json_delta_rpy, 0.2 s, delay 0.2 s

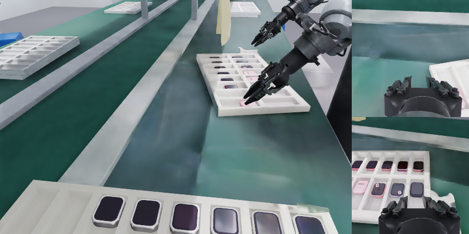R 314 -335 83, 67 29 -68, 36 -93 -4, 35. L 353 214 88, 65 6 -75, 10 -100 0, 34. Camera 408 864 425, 19 -82 -54, -98 -22 -1

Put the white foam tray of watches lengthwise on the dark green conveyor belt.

{"right": {"position": {"x": 0.9, "y": 2.7, "z": -3.2}, "rotation": {"roll": -0.2, "pitch": -0.5, "yaw": -0.7}, "grip": 0.38}, "left": {"position": {"x": 2.4, "y": -5.4, "z": -2.7}, "rotation": {"roll": -0.2, "pitch": -0.2, "yaw": 1.2}}}
